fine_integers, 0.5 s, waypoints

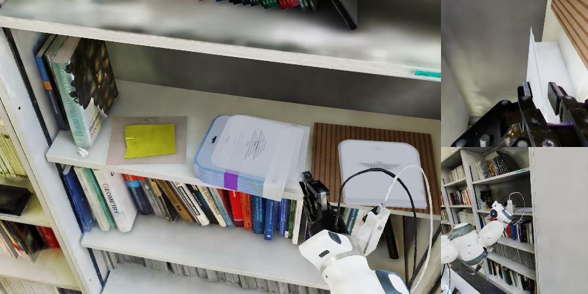R 697 -116 500, 95 31 1, 1 0 -100, 22. Camera -5 -4 1354, 68 7 -73, 9 -100 -1
69683,-11551,50028,-13352,9655,-9852,2224

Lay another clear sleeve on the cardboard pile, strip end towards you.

69938,-11040,49433,-13487,9719,-9692,2299
